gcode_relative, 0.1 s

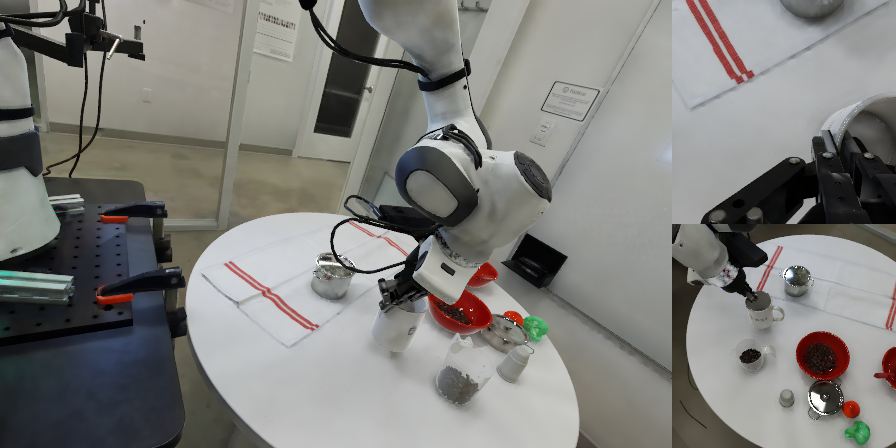R 554 -188 121, 3 39 -92, 99 -11 -1, 8. Camera 132 -523 490, 55 72 -42, 84 -48 26

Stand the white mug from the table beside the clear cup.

G91 G1 X-2.9 Y-28.4 Z-0.9 A0.0 B-0.2 C2.3 S0.0
